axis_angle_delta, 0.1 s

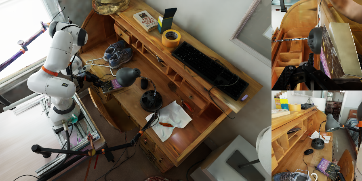R 298 110 208, 41 -91 -7, -2 7 -100, 75. Camera 85 -674 1446, 28 42 -86, 83 -56 0

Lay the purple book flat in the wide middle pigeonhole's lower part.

position: -0.1 -0.2 0.4; rotation: 0.46 0.89 -0.01 0.7; gripper: 3.4
